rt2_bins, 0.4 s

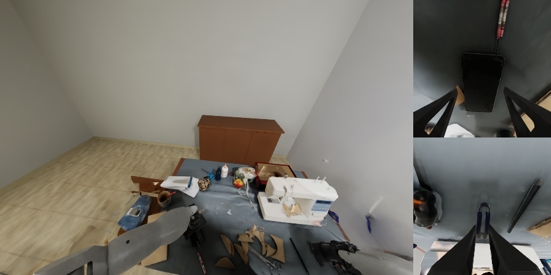R 335 -531 37, 26 0 -97, -4 100 -1, 23. L 425 119 39, 1 0 -100, -54 84 -1, 89. Base. Camera 152 57 882, 83 -1 -55, 0 -100 1

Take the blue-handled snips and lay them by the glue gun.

0 124 134 110 130 130 127 221 128 131 122 129 128 128 0 128 128 128
